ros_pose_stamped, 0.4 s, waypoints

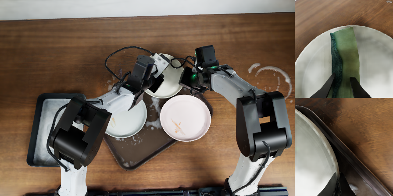R 423 -134 24, 31 33 -89, -26 -87 -41, 3. L 457 -32 54, 62 -45 -64, -65 -76 -10, 17. Camera 32 21 894, 35 -1 -93, -3 -100 0
right_pose: {position: {x: 0.4227, y: -0.1335, z: 0.0237}, orientation: {x: -0.959, y: 0.164, z: -0.128, w: 0.192}}
right_gripper: {position: 0.0033}
left_pose: {position: {x: 0.4572, y: -0.0318, z: 0.0541}, orientation: {x: 0.843, y: -0.333, z: 0.409, w: 0.103}}
left_gripper: {position: 0.0173}

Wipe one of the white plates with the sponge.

right_pose: {position: {x: 0.4223, y: -0.1351, z: 0.0230}, orientation: {x: -0.960, y: 0.161, z: -0.128, w: 0.190}}
right_gripper: {position: 0.0000}
left_pose: {position: {x: 0.4575, y: -0.0219, z: 0.0941}, orientation: {x: 0.848, y: -0.326, z: 0.410, w: 0.084}}
left_gripper: {position: 0.0000}
